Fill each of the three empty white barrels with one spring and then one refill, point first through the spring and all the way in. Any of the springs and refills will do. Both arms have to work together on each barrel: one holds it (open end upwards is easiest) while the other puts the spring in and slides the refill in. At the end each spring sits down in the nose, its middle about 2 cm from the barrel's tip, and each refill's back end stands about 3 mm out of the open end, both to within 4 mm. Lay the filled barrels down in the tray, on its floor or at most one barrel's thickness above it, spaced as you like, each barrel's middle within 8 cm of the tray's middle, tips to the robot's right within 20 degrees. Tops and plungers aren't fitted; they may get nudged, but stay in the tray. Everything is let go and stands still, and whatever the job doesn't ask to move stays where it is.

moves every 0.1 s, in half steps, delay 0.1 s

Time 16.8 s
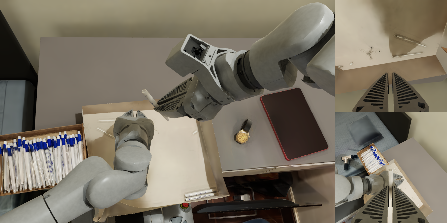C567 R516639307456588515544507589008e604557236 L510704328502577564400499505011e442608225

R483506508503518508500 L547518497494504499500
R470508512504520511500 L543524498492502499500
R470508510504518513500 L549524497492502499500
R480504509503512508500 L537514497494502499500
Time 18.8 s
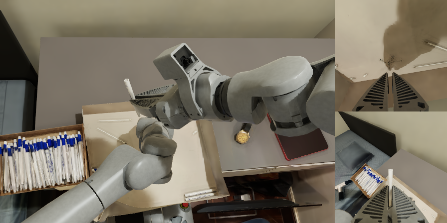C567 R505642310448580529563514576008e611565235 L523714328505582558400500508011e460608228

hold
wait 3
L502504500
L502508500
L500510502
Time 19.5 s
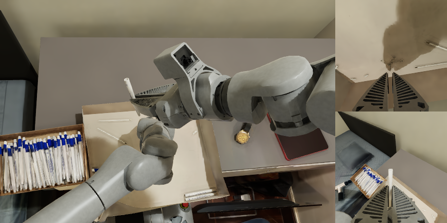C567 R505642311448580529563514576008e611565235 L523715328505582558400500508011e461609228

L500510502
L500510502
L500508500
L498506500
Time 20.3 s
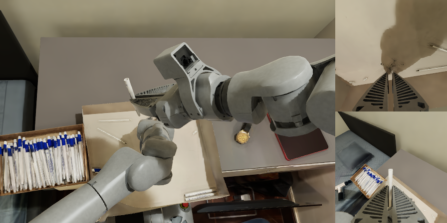C567 R505642311448580529563514576008e611565235 L523717328505582558400500508011e462609228

hold
L498502500
L500502500
hold
L500502500
L500504500
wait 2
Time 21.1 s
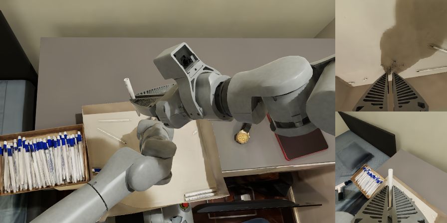C567 R505642311448580529563514576008e611565235 L523718328505582558400500508011e463610228

hold
L500502500500500502495
L500504500500500502495
L500504500500500500495
L496500499
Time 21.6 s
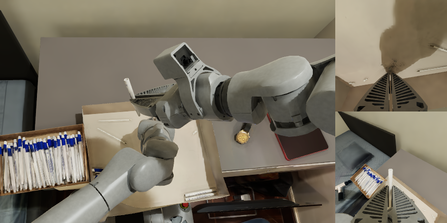C567 R505642311448580529563514576008e611565235 L524718328505582558400500509003e463610228

L494498499
L496498499
L496500499498500500509
hold
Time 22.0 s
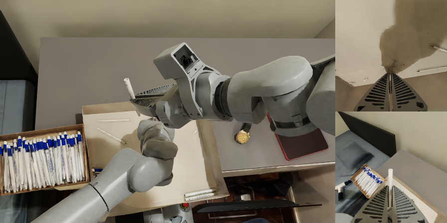C567 R505642311448580529563514576008e611565235 L523718328505582558400500509003e463610228

hold
hold
hold
L498494502
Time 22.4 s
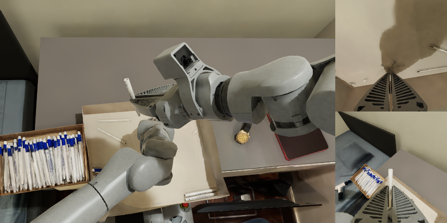C567 R505642311448580529563514576008e611565235 L523718327505582557400500509003e462609228

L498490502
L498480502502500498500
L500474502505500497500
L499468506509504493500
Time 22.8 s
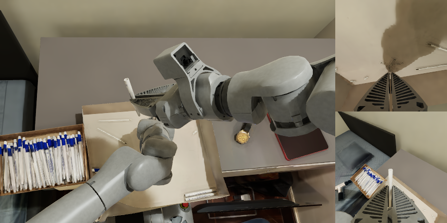C567 R505642311448580529563514576008e611565235 L523715328506581558400501509003e459609228

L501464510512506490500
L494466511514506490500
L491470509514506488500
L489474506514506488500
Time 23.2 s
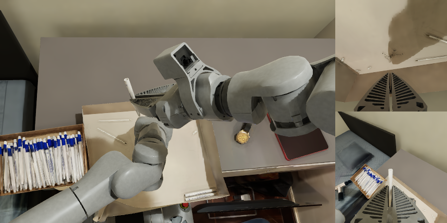C567 R505642311448580529563514576008e611565235 L524707329515575564401507514002e449610226

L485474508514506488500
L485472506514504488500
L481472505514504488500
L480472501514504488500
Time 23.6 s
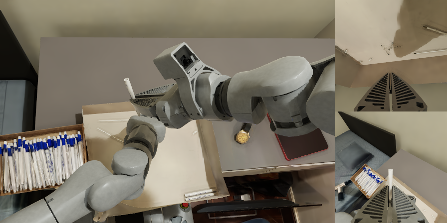C567 R505642311448580529563514576008e611565235 L522701331524567570403514519002e438611222

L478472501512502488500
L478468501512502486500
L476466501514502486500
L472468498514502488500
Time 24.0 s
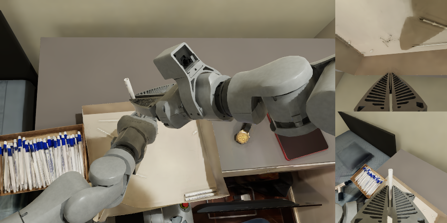C567 R505642311448580529563514576008e611565235 L518694331531557576405522523002e429613217

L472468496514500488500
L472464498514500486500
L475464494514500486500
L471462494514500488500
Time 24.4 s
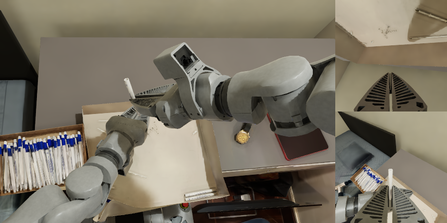C567 R505642311448580529563514576008e611565235 L513687331537547581408528526002e420614211

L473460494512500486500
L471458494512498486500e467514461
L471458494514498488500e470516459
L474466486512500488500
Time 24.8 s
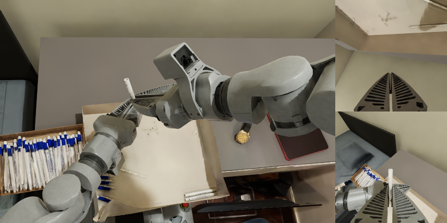C567 R505642311448580529563514576008e611565235 L508677330540535585410534529002e414616204

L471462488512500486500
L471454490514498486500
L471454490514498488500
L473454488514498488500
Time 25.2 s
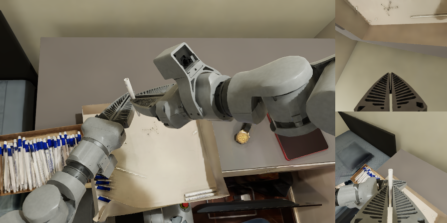C567 R505642311448580529563514576008e611565235 L503668328543523587414540531002e409617198

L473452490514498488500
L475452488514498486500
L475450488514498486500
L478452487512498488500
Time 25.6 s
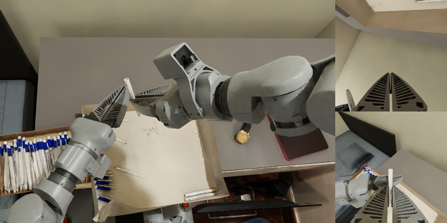C567 R505642311448580529563514576008e611565235 L498658326543510590418545534002e407617193

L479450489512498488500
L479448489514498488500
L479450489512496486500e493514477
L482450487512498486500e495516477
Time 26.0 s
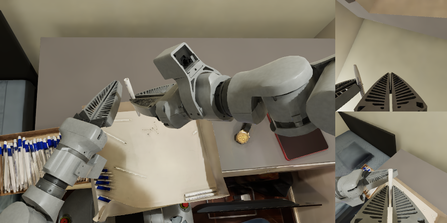C567 R505642311448580529563514576008e611565235 L493646325541498591421549537002e405618190

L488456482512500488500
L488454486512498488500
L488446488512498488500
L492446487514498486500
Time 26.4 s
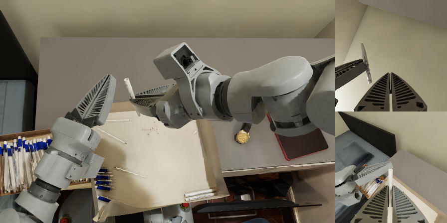C567 R505642311448580529563514576008e611565235 L491636323540487591425553541002e404620187

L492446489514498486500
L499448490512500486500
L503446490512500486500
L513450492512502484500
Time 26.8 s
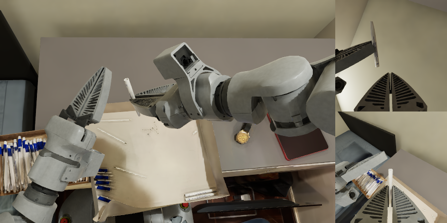C567 R505642311448580529563514576008e611565235 L489625321537475589430556545002e405622187

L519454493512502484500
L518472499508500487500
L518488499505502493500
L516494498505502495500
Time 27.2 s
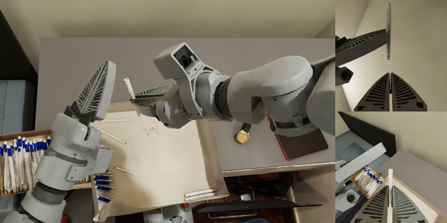C567 R505642311448580529563514576008e611565235 L493619321536467587435558549002e408626188

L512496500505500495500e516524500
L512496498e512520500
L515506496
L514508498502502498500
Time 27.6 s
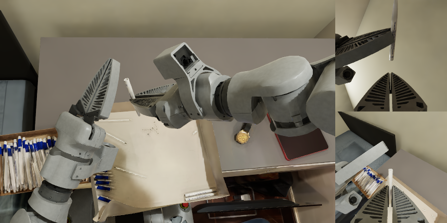C567 R505642311448580529563514576008e611565235 L494618321535464587436559550002e411629189

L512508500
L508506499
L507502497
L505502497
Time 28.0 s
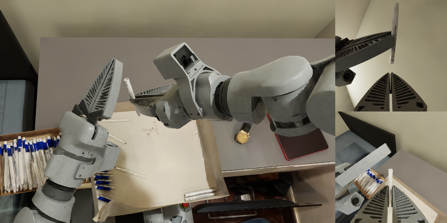C567 R505642311448580529563514576008e611565235 L495619321535463586437559551002e412630190

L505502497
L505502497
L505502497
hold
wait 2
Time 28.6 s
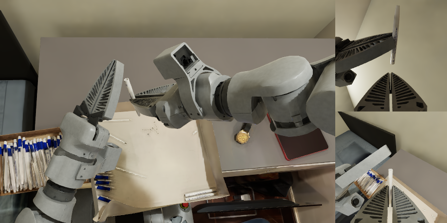C567 R505642311448580529563514576008e611565235 L495619321535463586437559551002e410629189

hold
L490504484493500505500
L478510469488500510500
L476538468481498519500
L479564475476496525500
L488550484483498520500
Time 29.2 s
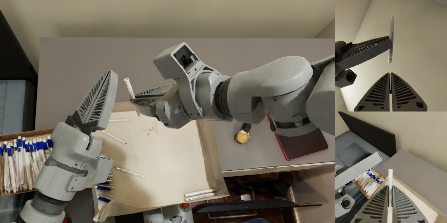C567 R505642311448580529563514576008e611565235 L492626315537477590430558543002e405623184

L495550493483498518500
L500564502481498519500
L504562501481498519500
L507560507481498517516
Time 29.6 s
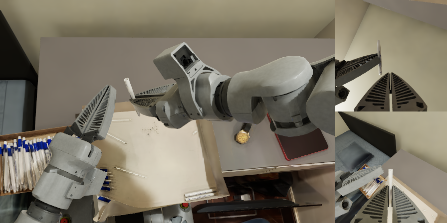C567 R505642311448580529563514576008e611565235 L492638315538494592423554535002e402619182

L513564510481498517516
L514570512481498517510e508510511
L520566515481498517500e514514516
L522572515479498517500
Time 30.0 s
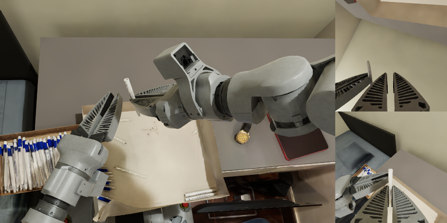C567 R505642311448580529563514576008e611565235 L495652317536511593416548526017e403619184

L524566516481498517500
L516542512488498510500
L520540513486498510500
L524558518482498514500
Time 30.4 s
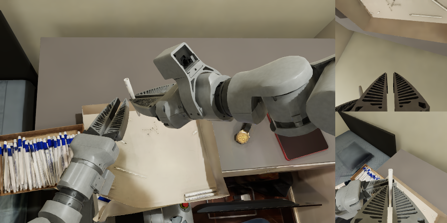C567 R505642311448580529563514576008e611565235 L498664319532524592412542520017e406621190

L531562521482500516500
L522538515488500510500
L524538514486498510500
L528556516482498514500
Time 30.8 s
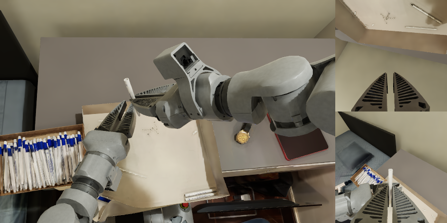C567 R505642311448580529563514576008e611565235 L502675322528537589408536514017e412622197

L536560519480500515500
L524534514487500508500e532510529
L528532514486500510500e538510532
L532556513482498516500
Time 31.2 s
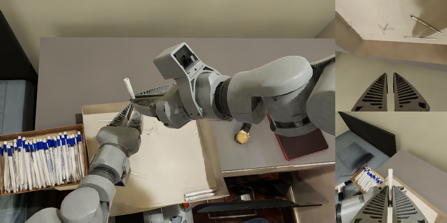C567 R505642311448580529563514576008e611565235 L507685325524549584405529510017e420623205

L540556514480500515500
L544552515477500517500
L544552515477500519500
L543538510482502516500
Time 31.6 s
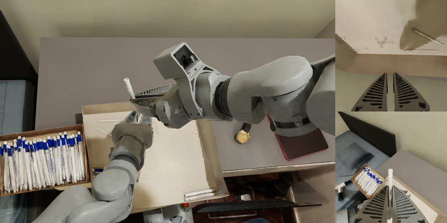C567 R505642311448580529563514576008e611565235 L514698328516564575402518505017e433623214

L542534506482502516500
L538536502479502517500
L538530500482502516500
L524512501489502508500
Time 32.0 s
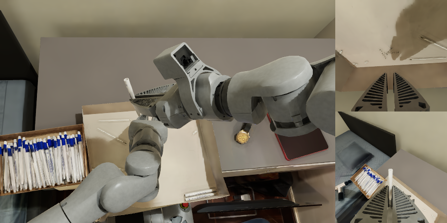C567 R505642311448580529563514576008e611565235 L521707328509575565400508504017e447619222

L516512498491502507500
L513518496491500507500
L515518492491500507500
L513514494493502507500
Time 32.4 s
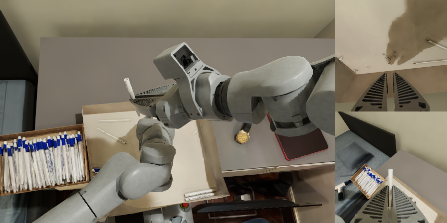C567 R505642311448580529563514576008e611565235 L524710327505579561400503504017e455616225

L509510495495502505500
L507504497
L505504497496500501500
L505508497
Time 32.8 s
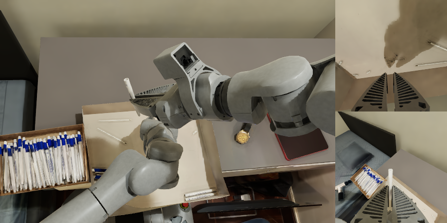C567 R505642311448580529563514576008e611565235 L524712327503581559400501504017e460615226

L505508497
L505510497498500502500
L502508498
hold
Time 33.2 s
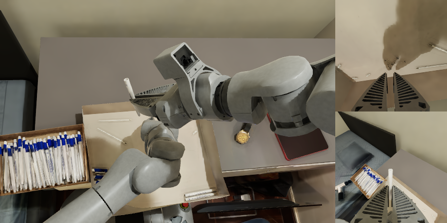C567 R505642311448580529563514576008e611565235 L525714326502582558400500504017e462614226

hold
hold
hold
hold
hold
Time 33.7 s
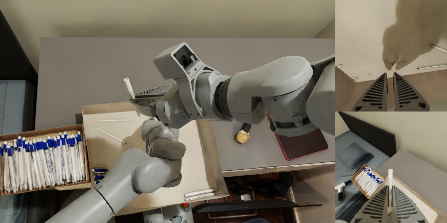C567 R505642311448580529563514576008e611565235 L525714327502582558400500504017e463614226

hold
L498504500500498500500
L498510500500494500500
L498512500
L498514500
L498510500
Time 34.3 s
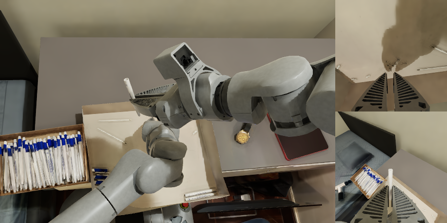C567 R505642311448580529563514576008e611565235 L525716327501582558400500502017e464614226

L500510500
L500508500
L498506500
L498504500
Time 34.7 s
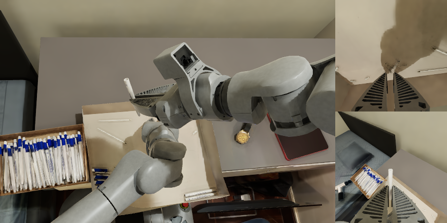C567 R505642311448580529563514576008e611565235 L525717327501582558400500502017e464615226

L498504500
L498504502
L498504502
L500504500500500500496
hold
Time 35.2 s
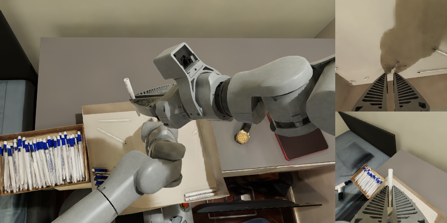C567 R505642311448580529563514576008e611565235 L525717327501582558400500502016e465615226

L500502500500500500495
L500502500
L500504500
hold
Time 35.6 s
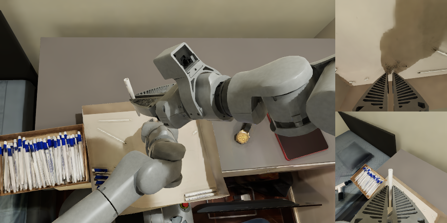C567 R505642311448580529563514576008e611565235 L525718327501582558400500502012e465615226

hold
hold
L500502500500500500495
L500502500500500500495
L500502500500500500495
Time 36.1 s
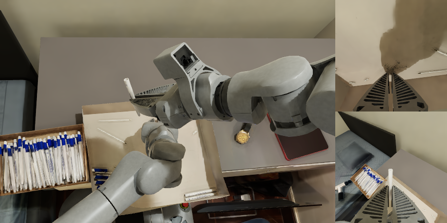C567 R505642311448580529563514576008e611565235 L525718327501582558400500502004e465615226

hold
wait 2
L500502500500500500509
hold
L500496500
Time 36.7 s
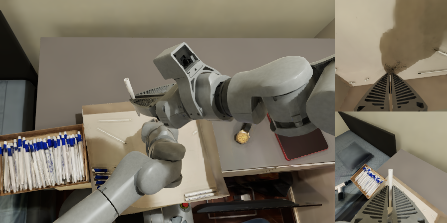C567 R505642311448580529563514576008e611565235 L525718327501582558400500502003e465615226

L498492500
L498482500
L496474501502502498500
L495462509509506495500
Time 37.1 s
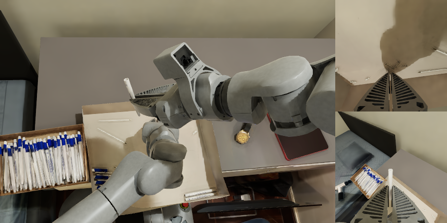C567 R505642311448580529563514576008e611565235 L525715327502581559400500503003e462615226

L490458515513508492500
L484460516515508492500
L482464516515510492500
L480466513515510492500
